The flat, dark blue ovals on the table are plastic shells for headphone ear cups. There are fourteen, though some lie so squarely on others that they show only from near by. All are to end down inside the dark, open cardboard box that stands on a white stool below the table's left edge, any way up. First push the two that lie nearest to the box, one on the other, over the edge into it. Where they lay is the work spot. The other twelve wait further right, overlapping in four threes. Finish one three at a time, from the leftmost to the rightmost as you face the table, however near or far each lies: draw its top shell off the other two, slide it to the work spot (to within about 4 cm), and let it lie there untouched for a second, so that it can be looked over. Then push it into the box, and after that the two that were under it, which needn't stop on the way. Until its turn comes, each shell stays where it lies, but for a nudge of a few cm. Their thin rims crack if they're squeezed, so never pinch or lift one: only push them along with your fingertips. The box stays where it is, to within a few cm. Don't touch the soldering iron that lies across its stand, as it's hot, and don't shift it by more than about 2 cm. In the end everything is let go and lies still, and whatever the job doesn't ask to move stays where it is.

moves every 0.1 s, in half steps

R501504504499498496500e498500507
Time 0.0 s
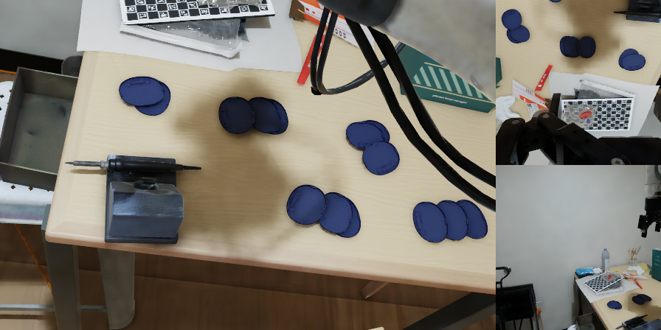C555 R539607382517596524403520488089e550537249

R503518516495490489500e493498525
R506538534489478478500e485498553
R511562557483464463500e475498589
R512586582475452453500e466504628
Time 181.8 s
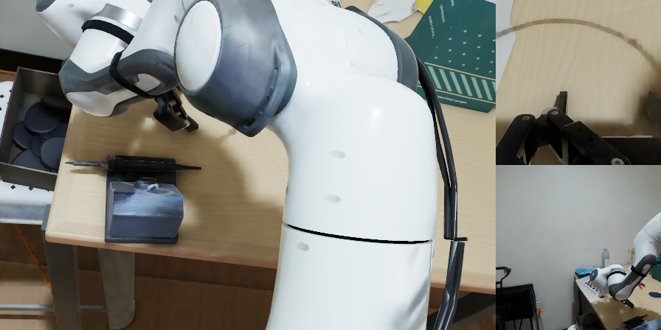C555 R535717413569572508513499401077e537591332

R380540482500502508500
R382538482500502508500
R382538482500504508500
R382540482499504509500
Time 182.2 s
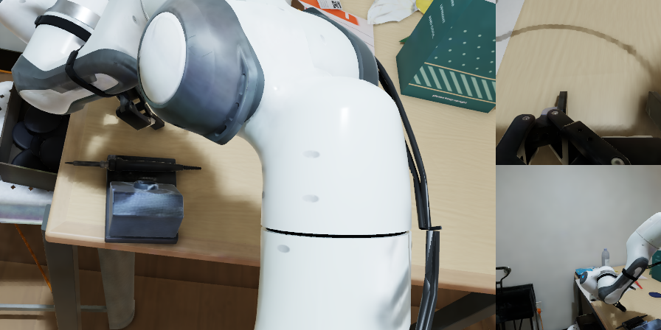C555 R520717412569572509513499401077e530594332

R383540481499504509500
R390532483499504511500
R397536483499502511500
R410536486499502511500
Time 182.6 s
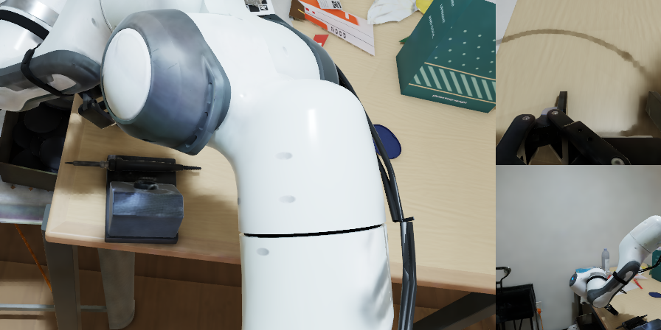C555 R506717410568573509513499401077e523598331

R419540487499504509500
R428538489499504509500
R434540489499504509500
R447538489497502509500
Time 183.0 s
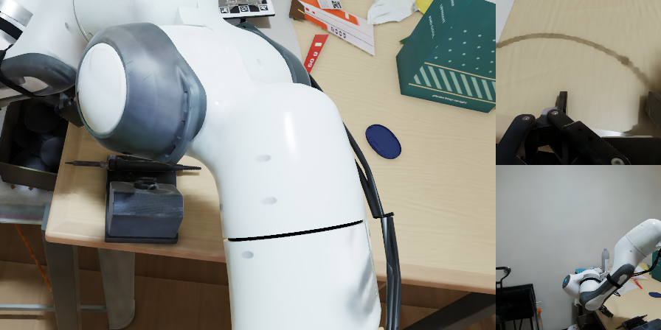C555 R498718409568572509513500401077e519602330

R451540490497502509500
R455538489497502511500
R457534488497502511500
R459530489497502509500
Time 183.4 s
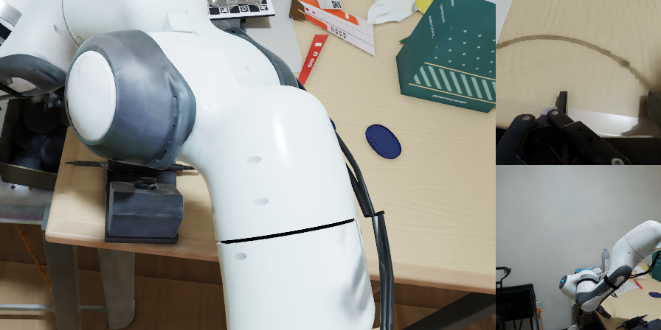C555 R494718409568573509513500401077e517603330

R459528489497502509500
R461528489497500509500
R461526489497500509500
R465526490497500509500
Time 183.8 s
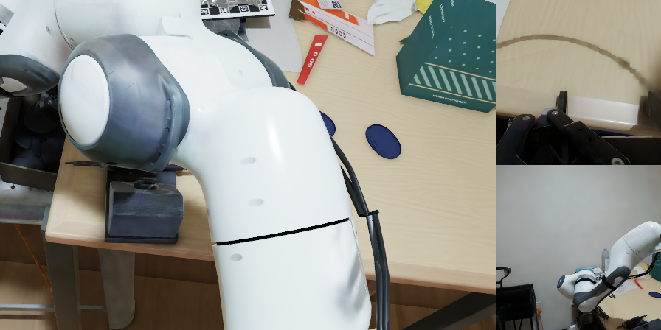C555 R491718408567574508513500401077e516604329

R472526492498500507500
R477526492498502507500
R481524493498502507500
R484522495498502507500
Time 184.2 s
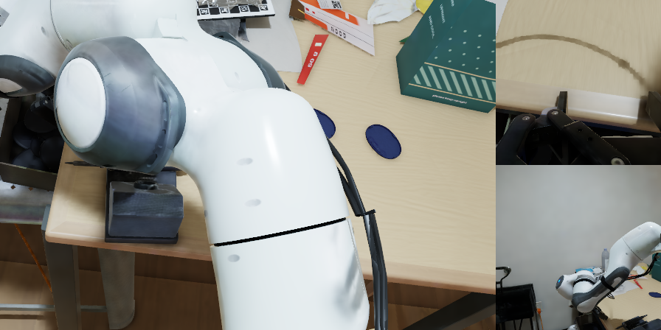C555 R489718408567574508513500401077e515605329

R500500500500500500500
hold
hold
hold
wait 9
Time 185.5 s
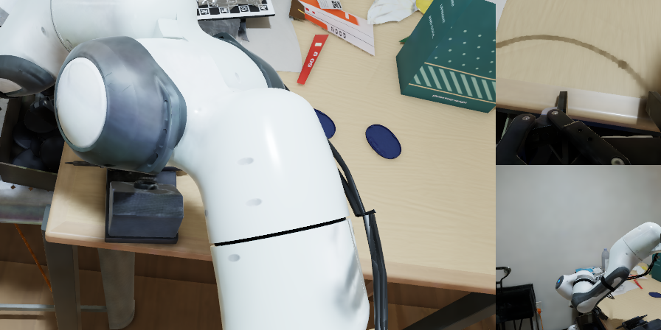C555 R489718408567574508513499401077e515605329

hold
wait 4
R500476500
R500452500
R532424503
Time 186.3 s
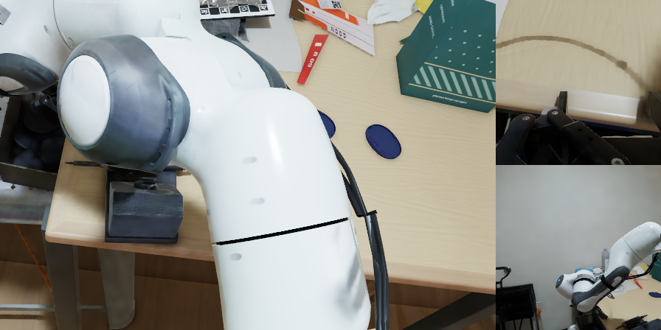C555 R489716408567574508512500401077e516604329

R566400505502502499500
R595414502502502499494
R613436495499500498494
R615462488498500499500
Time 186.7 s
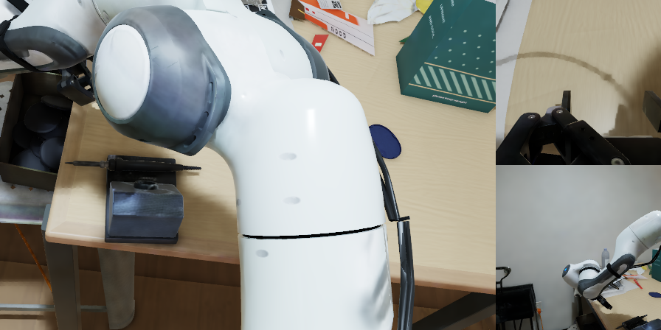C555 R501706411567574506509501400071e523596330

R585482484
R579488486
R581486490501496502500
R590484493
